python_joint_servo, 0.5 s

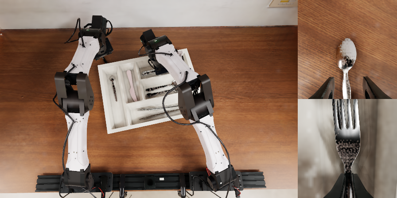R joints 26 149 133 -68 17 104, 495 -69 38, 21 -23 -95, -97 -19 -17, 9. L joints -6 148 133 -54 -10 -30, 580 228 42, 33 14 -93, 44 -90 2, 34. Camera 23 4 882, 35 0 -94, -1 -100 0
right.servo_j([0.447, 2.596, 2.321, -1.184, 0.305, 1.819])
right.gripper.move(0.009)
left.servo_j([-0.100, 2.590, 2.317, -0.944, -0.180, -0.521])
left.gripper.move(0.034)

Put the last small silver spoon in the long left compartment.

right.servo_j([0.445, 2.617, 2.325, -1.173, 0.300, 1.809])
right.gripper.move(0.000)
left.servo_j([-0.101, 2.638, 2.305, -0.933, -0.182, -0.523])
